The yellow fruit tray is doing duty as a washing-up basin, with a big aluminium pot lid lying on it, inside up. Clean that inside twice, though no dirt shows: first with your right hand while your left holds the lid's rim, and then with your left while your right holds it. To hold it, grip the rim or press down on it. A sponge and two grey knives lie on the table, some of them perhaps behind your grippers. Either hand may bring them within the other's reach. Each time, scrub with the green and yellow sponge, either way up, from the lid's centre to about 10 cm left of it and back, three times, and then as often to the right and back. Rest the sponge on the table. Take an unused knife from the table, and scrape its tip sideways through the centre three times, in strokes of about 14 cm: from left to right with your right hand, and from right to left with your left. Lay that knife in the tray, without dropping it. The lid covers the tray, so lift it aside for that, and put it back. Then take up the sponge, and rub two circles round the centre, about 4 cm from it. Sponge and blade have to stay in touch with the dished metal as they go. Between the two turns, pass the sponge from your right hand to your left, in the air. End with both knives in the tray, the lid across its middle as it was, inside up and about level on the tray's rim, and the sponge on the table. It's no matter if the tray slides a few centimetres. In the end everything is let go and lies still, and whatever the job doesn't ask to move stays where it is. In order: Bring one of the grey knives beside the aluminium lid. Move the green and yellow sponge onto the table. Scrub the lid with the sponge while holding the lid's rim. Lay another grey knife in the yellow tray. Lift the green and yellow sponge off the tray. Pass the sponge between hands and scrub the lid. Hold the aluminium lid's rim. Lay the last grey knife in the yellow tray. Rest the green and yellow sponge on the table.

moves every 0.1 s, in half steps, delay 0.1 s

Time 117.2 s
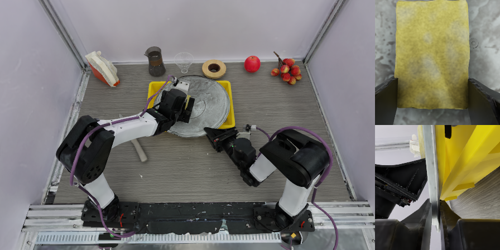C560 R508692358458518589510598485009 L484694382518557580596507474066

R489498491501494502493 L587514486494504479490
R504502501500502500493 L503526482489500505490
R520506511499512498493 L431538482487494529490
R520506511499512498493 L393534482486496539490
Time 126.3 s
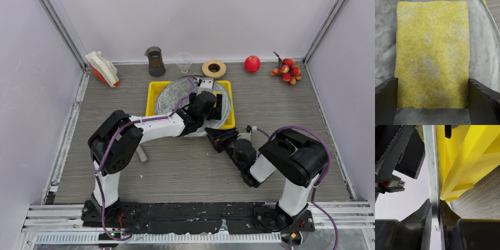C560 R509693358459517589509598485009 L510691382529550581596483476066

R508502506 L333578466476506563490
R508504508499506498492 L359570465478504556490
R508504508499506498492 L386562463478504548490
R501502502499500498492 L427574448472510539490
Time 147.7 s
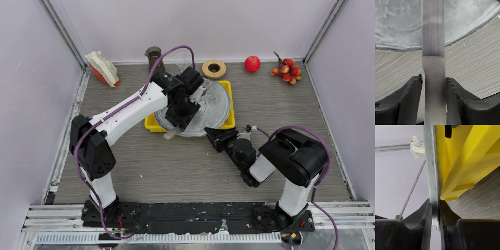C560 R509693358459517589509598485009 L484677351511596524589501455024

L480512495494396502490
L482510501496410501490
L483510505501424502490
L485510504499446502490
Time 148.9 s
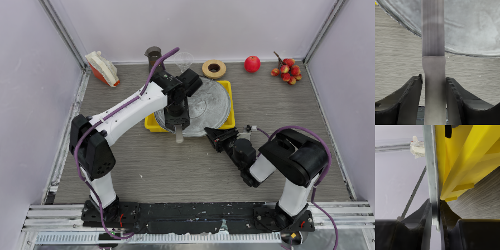C560 R509693358459517589509598485009 L481677351496596527599501513024

L499508502
L501508504
L503506503
L502504501
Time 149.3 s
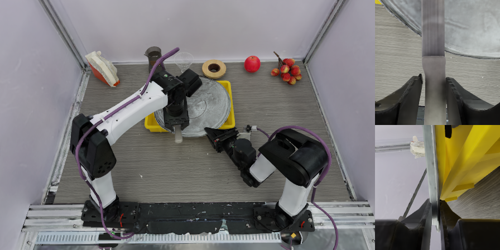C560 R509693358459517589509598485009 L481678351494596526599502513024

hold
hold
hold
L486472494496504501490
L468446488495506504490
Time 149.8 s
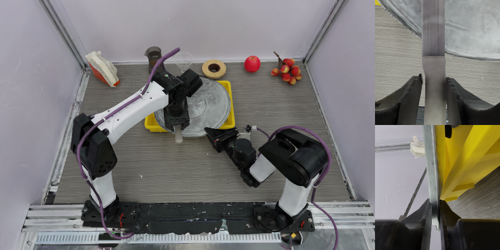C560 R509693358459517589509598485009 L480678351494596526599503513024

L437410497500520500490
L412388504508534498490
L383408520526558491490
L369426535545578483490
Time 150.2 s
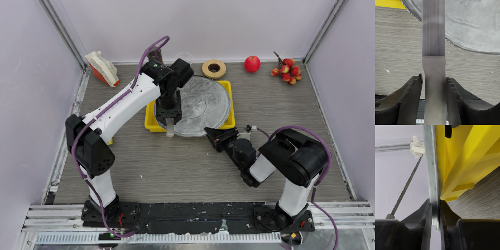C560 R509693358459517589509598485009 L470667355495596527600503505024

R504432507519506515493 L356460526553590481490
R510364514538510533493 L361484529555596481490
R511342509545510535493 L373500536555598482490
R510322506551510540493 L380506540556600484490
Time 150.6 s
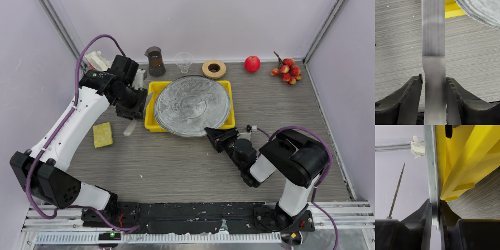C560 R509690358458515590509599488008 L440665354513590541597497475024

R507308509548508538493 L389510548550582486490
R505298511546508537494 L395512554548566487490
R503262510551506542494 L474506561540558489490
R502230508557504548494 L544506569531554491490
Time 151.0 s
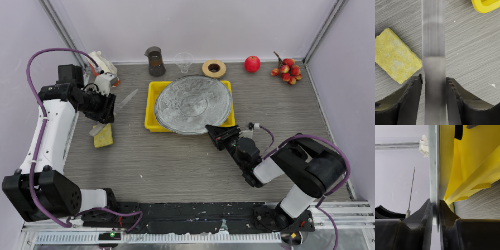C560 R510682357458511590510599492008 L416668359527583549589497455024

R504214505560500552494 L606506568523554492490
R508212500560496552494 L622500565518548491490
R555260489548498547494 L610494565518538491490
R600312480539500541494 L602486567519532493490
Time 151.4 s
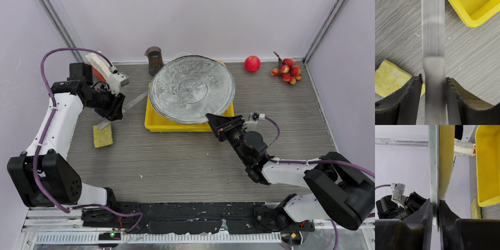C560 R509661357456497590502600505008 L430674365539582541576496436024

R641356477530504533494 L602482569520530490490
R656390473525506528494 L604482566518530491490
R647418469520502521494 L603484565516528489490
R631428465521496515494 L603486563514528490490
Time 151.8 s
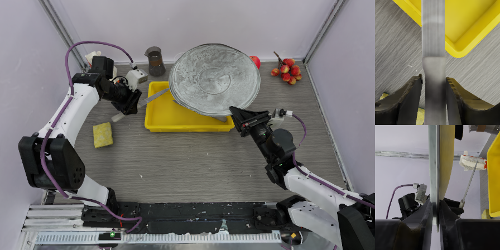C560 R535656357466496594499600504008 L443675373545582537566497425024

R631430470522498511494 L604488560514528490490
R634428475522502506494 L606486560513528488490
R615424482526506505494 L606488560513528488490
R592424489528508503494 L606488560513528488490
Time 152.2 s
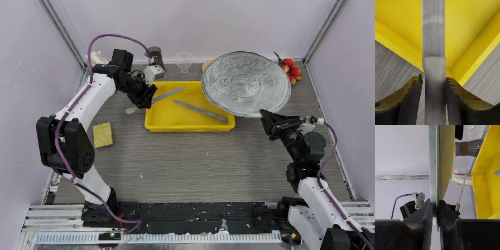C560 R562660356477504597497600495008 L456678381549582531557497418024

R540416489531498500494 L605500558515526487490
R506412490535490499494 L607512557517526487490
R490406493536490496494 L599536551518520484490
R492400494540494495494 L591552549520516484490
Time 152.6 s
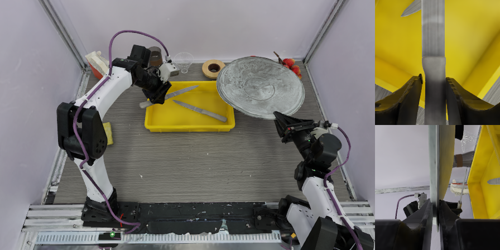C560 R566663355476507597494599491008 L469685388552581527549498413024

R499396496542498494494 L579566538518512484490
R501396498542500494494 L569582524513508486490
R501398498542500494494 L556578513509506487490
R501400498541500491494 L544566510507506490490
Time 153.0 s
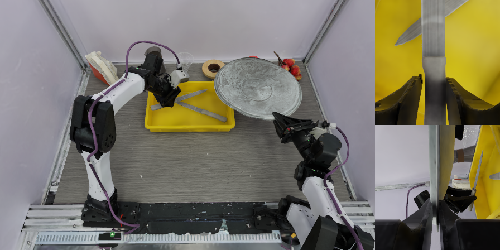C560 R566662355475506597492599492008 L475698390553580527546499411024

R503408497539502489494 L532550510509504489490
R504420499536502488494 L527540509511504489490
R504438499530502489494 L524534504507504490490
R502460499521502492494 L522530498504504491490
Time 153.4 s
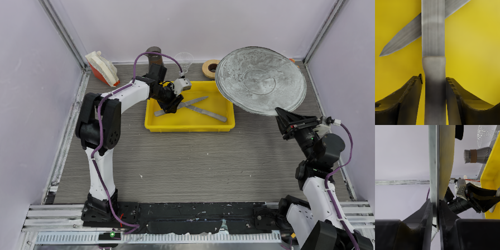C560 R566653355475495597494600503008 L476707390554580527546499411024

R502476499513502494494 L523516500506504490490
R502486501507502496494 L521510494504504493490
R502492501505502496494 L521506492502504493525
L521502492500504494525
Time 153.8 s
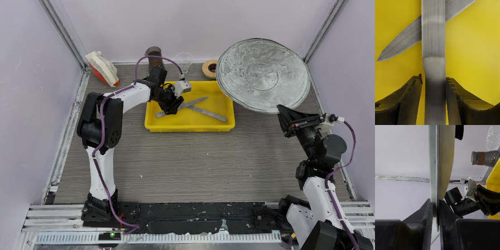C560 R566650355475490596496600509008 L476708391554579528546500411024

L521502492500504494523
R501506502 L521502492500504494500
R501508502 L519502493500504494500
R501508502 L515502494500504494500
